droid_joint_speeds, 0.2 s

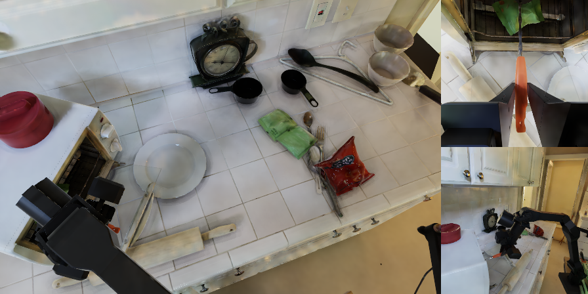R joints 8 111 115 -68 5 -20, 458 49 151, 44 -3 -90, 41 -88 23, 13. Camera 151 -20 773, 34 -36 -87, -72 -69 0

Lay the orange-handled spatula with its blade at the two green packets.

[-0.03, -0.03, 0.09, -0.12, -0.02, -0.03, 1.00]
